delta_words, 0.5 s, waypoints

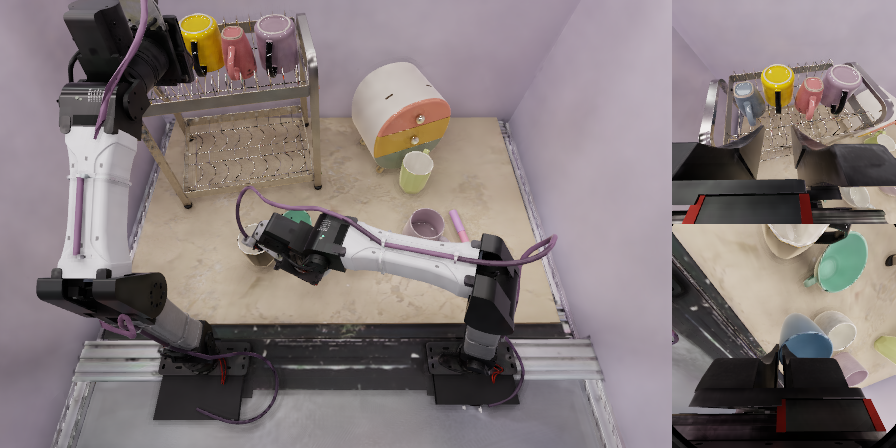R -53 714 279, -28 92 28, 41 -15 90, 5. L -291 402 572, 1 24 97, 100 0 -1, 42. Camera 858, 0 87 49, 100 -1 0

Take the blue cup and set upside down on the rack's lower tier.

R left 8 up 52 away 14 tipaway 25 ccw 12 tipleft 2 close 5 L right 31 down 29 near 73 tipnear 12 cw 2 tipright 10 close 1
